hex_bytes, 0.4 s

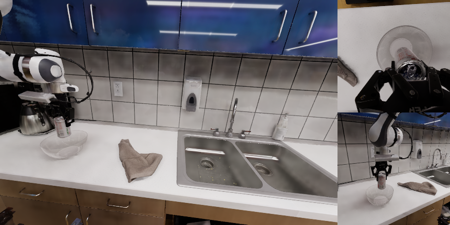R -534 282 571, -3 100 1, -99 -3 13, 58. Camera 461, 2 31 95, 100 -6 0

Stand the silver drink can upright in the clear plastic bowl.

7FB860828800800800CBA
